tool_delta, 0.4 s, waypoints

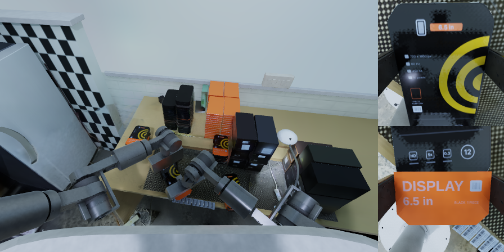R -38 857 375, -15 96 23, 85 1 52, 87. L -109 862 479, 0 100 0, 82 0 57, 85. Base. Camera 911, 0 73 69, 100 0 0

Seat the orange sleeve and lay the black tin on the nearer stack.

R506501503500499497498 L500500500500500500491 B500500500
